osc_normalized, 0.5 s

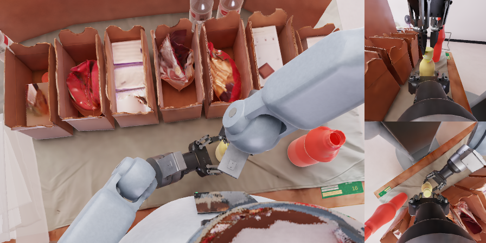R 242 -86 191, 3 -3 -100, 47 88 -1, 35. L 240 -83 92, 26 -80 -54, -95 -31 0, 62. Camera 111 47 1170, 19 -1 -98, -4 -100 0

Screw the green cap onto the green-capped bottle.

[0.003, -0.005, -0.010, 0.003, -0.006, -0.542, 0.62, 0.000, 0.002, -0.001, 0.000, 0.000, 0.000, 0.13]
